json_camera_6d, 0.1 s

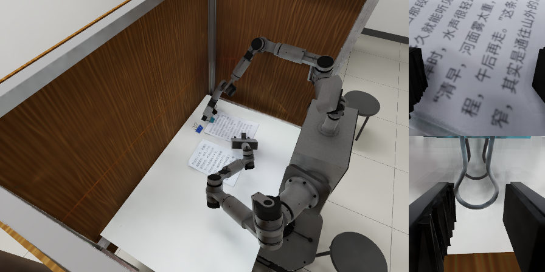R 5 -126 1570, -33 56 76, -34 68 -65, 33. L 227 19 1468, 4 -20 98, 100 5 -3, 72. Camera 1207, 0 -60 -80
{"right": {"position": [0.005, -0.126, 1.570], "rotation": [0.883, 0.469, 0.032, -0.340, 0.682, -0.647], "gripper": 0.033}, "left": {"position": [0.227, 0.019, 1.468], "rotation": [0.037, -0.979, -0.203, 0.998, 0.045, -0.034], "gripper": 0.072}}

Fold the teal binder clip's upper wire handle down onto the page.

{"right": {"position": [0.002, -0.130, 1.569], "rotation": [0.894, 0.448, -0.005, -0.334, 0.657, -0.676], "gripper": 0.033}, "left": {"position": [0.227, 0.021, 1.469], "rotation": [0.035, -0.981, -0.190, 0.999, 0.041, -0.031], "gripper": 0.072}}
